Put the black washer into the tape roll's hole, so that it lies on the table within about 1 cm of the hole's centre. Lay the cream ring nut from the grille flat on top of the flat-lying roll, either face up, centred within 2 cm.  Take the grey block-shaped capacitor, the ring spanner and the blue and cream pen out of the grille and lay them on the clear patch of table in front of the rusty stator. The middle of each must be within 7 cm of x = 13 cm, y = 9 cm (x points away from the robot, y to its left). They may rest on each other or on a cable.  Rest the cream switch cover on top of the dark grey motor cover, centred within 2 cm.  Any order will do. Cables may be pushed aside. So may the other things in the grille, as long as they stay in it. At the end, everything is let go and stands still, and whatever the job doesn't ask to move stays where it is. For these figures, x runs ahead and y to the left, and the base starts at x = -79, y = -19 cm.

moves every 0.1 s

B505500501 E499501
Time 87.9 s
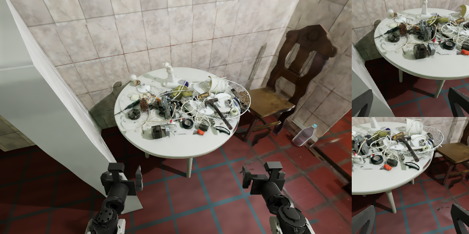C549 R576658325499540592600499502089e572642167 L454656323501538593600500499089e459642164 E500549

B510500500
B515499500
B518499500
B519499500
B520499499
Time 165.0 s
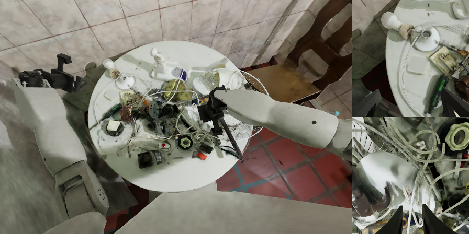C570 R539697315494600500402494480022e629614258 L392674354524579556592500461072e438646234 E500569

R583498509500490496500
R581497510501490496500
R575498507501490497500e538461488
R574499505500491497500e534460490
R567508509501492497500
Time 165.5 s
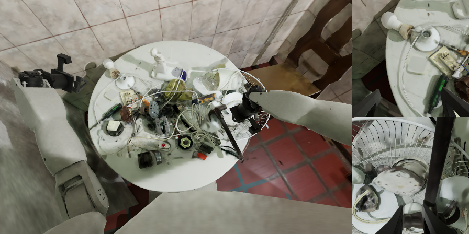C570 R574699316498600499408497461023e647599251 L392674354524579556592500461072e438646234 E500569

R561516514502495497500
R542532507501498497500
R521540499e494501510
R506536498e491503513
R500523503
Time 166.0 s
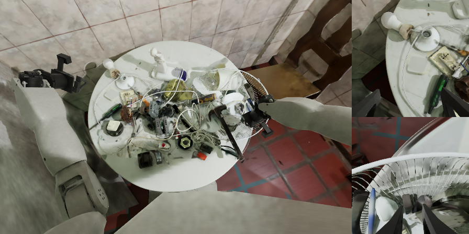C570 R591716315501600498409500458023e649597251 L392674354524579556592500461072e438646234 E500569

R499508515
R501507510
R501506503
R501505502
R499503501
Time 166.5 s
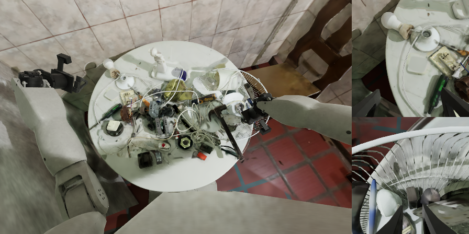C570 R591718319501600501409501459023e647598253 L392674354524579556592500461072e438646234 E500569

R499501501
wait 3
R500508503
R500515504
R499516503
R496514500
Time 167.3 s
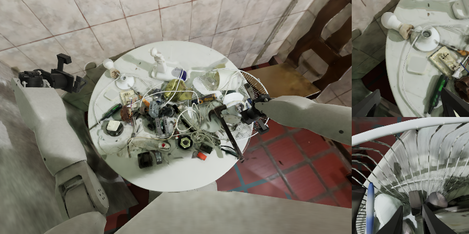C570 R591723321501600501409501459023e644600254 L392674354524579556592500461072e438646234 E500569

R497510499
R500508499
R500506500
R500504500
R499503499
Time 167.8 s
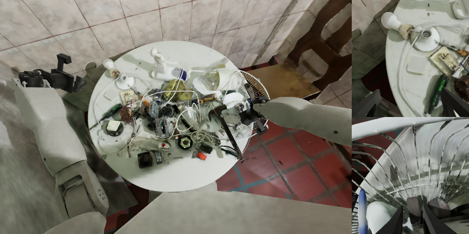C570 R591726321501600501409501459023e643602255 L392674354524579556592500461072e438646234 E500569

hold
hold
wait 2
R500500500500499500495
R500500500500499500495
R500500501500500500492
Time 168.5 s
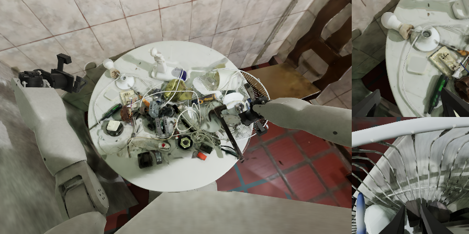C570 R591727320501600501409501458018e643602255 L392674354524579556592500461072e438646234 E500569

R500499501500500500492
R500499501500500500493
R500499501500500500494
R500499501500500500495
R499499500500500500495
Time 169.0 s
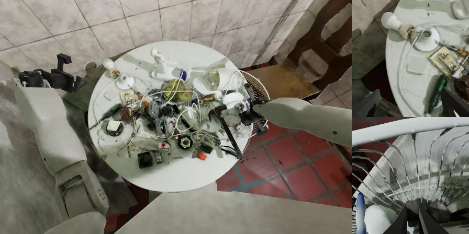C570 R591727320501600501409501458013e643601254 L392674354524579556592500461072e438646234 E500569

R502485494500500500506
R504470488
R497450488
R493438497
R472438501501502501500
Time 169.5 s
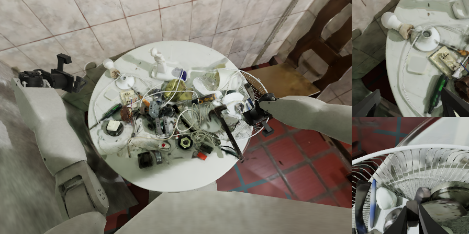C570 R589708316502600500409502459013e650595250 L392674354524579556592500461072e438646234 E500569

R456445499501504502500
R439467490500506503500
R431484486500507503500
R424496484500508504500e474519523
R422500482499509504500e469523523
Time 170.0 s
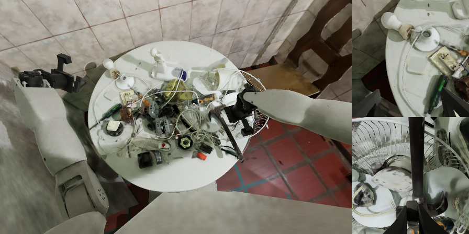C570 R564695313500600502404500472013e646597255 L392674354524579556592500461072e438646234 E500569

R424499484499509504500
R424497489501509504500
R425498486500509504500
R425501481499509503500
R425501481499510503500
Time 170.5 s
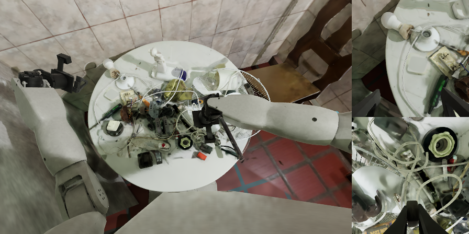C570 R525694306495600503400495492013e625612264 L392674354524579556592500461072e438646234 E500569

R424501482499510504500e448537504
R427500484499509503500e447535501
R453502486499505502500
R453502486499505502500
R472502494500505501500
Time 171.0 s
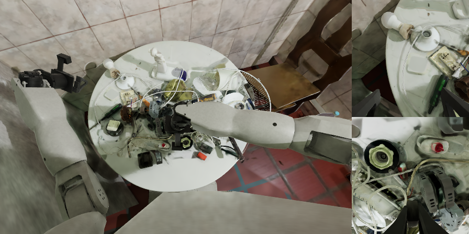C570 R498695300491600503401491505013e605624266 L392674354524579556592500461072e438646234 E500569

R460502492500506501500
R467499493500505501500
R455499490499506502500
R467499492499504502500
R459502491500505501500
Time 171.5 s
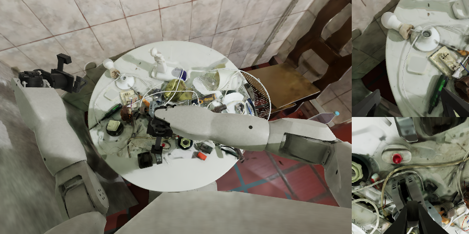C570 R480695297489599504402489515013e590630266 L392674354524579556592500461072e438646234 E500569

R470502494500505501500
R455504490500506501500
R445512488500507502500
R455512492500505502500e457512490
R452514488499504502500e455511487
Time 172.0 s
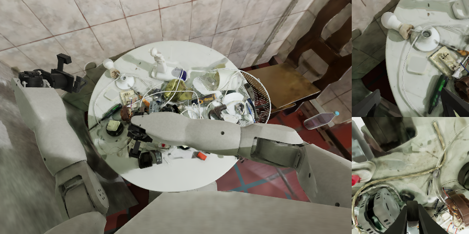C570 R460699293488599505404487524013e571634264 L392674354524579556592500461072e438646234 E500569

R470512492499503501500
R470530497
R464544496500501500500
R468551496
R471543489
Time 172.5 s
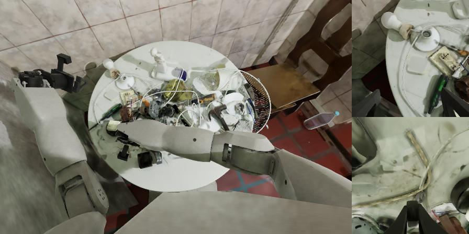C570 R447715294488599506405487528013e555637259 L392674354524579556592500461072e438646234 E500569

R482530493
R493523498
R501517500
R503514501
R501508500
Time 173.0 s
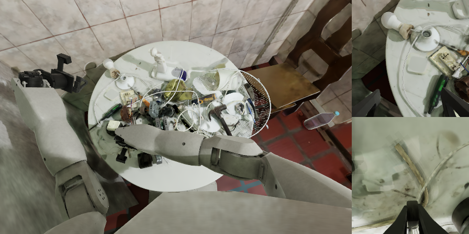C570 R442726292488599506405487528013e546637256 L392674354524579556592500461072e438646234 E500569

R499506498
R498503497
R498501497
R499500498
hold
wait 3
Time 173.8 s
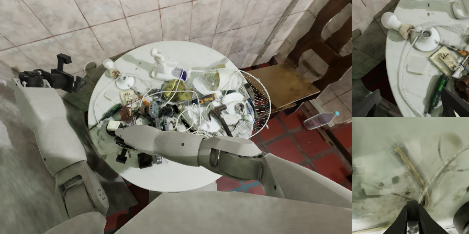C570 R442727292488599505405487528013e546637255 L392674354524579556592500461072e438646234 E500569

hold
hold
hold
R500500500500500500514
R500500500500500500508
hold
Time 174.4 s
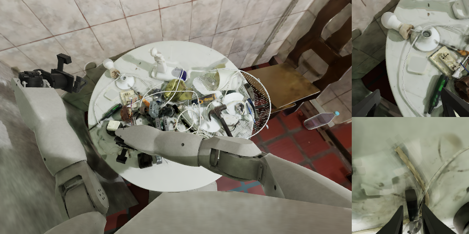C570 R442727292488599505405487528022e546637255 L392674354524579556592500461072e438646234 E500569

hold
hold
hold
R501484500
R501468500
R507450502
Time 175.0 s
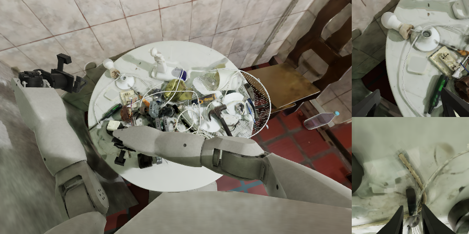C570 R442720289488599504404487526021e550637256 L392674354524579556592500461072e438646234 E500569

R516441508
R536445515501500501500
R551455518501499500500
R565475520500497498500
R548491517500498498500
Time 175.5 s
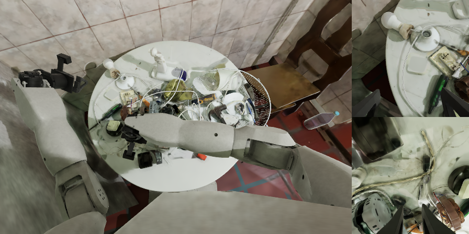C570 R459698294487599505404486523021e570635263 L392674354524579556592500461072e438646234 E500569

R549497519500498497500
R530496511
R540495513500497499500
R557498519500496498500
R573499525500495498500
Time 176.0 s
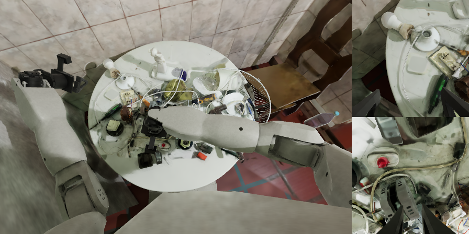C570 R479697299489599502402489515021e588631265 L392674354524579556592500461072e438646234 E500569

R580500530501496497500
R578499529501496497500
R574497525500495498500
R573497525500496498500e550480490
R572497525501496497500e546480488
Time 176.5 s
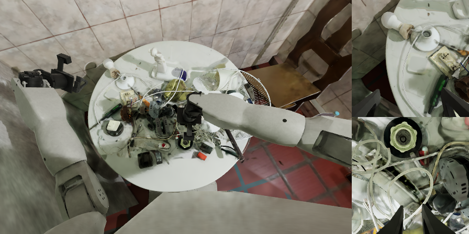C570 R515697312492600502400492506021e614621263 L392674354524579556592500461072e438646234 E500569

R572499523500496497500
R572500519500495497500
R572499522500495497500
R573497525501496497500
R573496526501496498500
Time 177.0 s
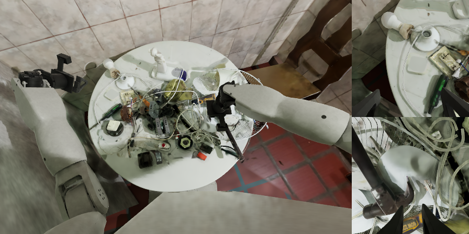C570 R547697320495600500400495495021e633610258 L392674354524579556592500461072e438646234 E500569

R574497525501496497500
R576497525501496496500
R574496525501496497500
R571498524500496497500
R570500524500496497500
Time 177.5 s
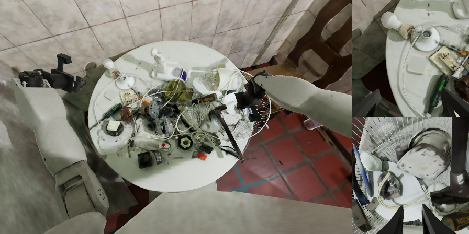C570 R581698330498600499401498484021e644600254 L392674354524579556592500461072e438646234 E500569

R559513520501498498500e510481503
R549524515501499498500e504487507
R533531511
R516532510
R504529504
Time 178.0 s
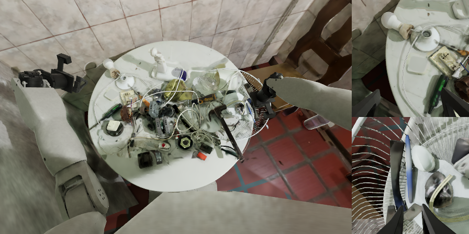C570 R600711337501600501401501483021e645598256 L392674354524579556592500461072e438646234 E500569

R500524499e491502511
R501517498e495498510
R504508505
R501498515503501501500
R502499510
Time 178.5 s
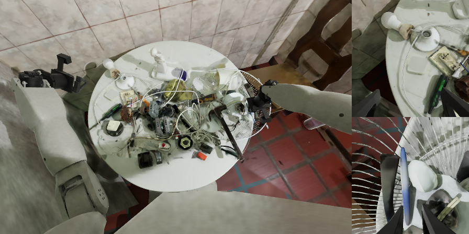C570 R600719334500600499402500482021e642599259 L392674354524579556592500461072e438646234 E500569

R501500505
R500499504
R500498503
R500498503
R501498503
R501498503
R501498503
R501499502
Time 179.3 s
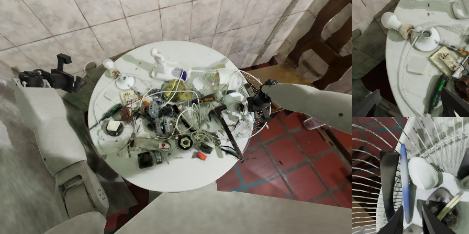C570 R600719335500600500402500482021e642599259 L392674354524579556592500461072e438646234 E500569

R500499502
hold
hold
R501508499
R500517499
R499519498
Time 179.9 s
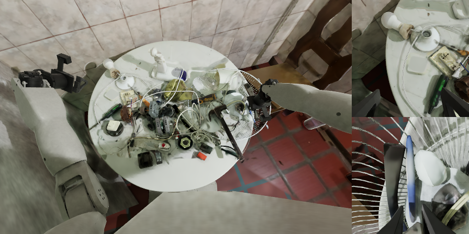C570 R601721337500600502401501483021e641600260 L392674354524579556592500461072e438646234 E500569

R496517495
R501511495
R506506498
R508506498
R509507497
